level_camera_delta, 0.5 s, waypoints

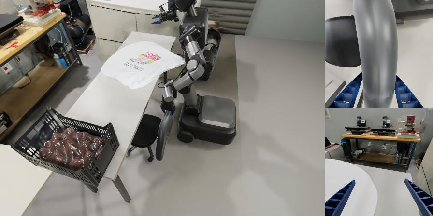R -104 793 1866, -97 25 2, 1 -3 100, 101. L 37 1171 955, 3 99 14, 95 2 -31, 58. Camera 1016, -1 76 66, 100 1 0

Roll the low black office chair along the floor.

L544500459499501498461
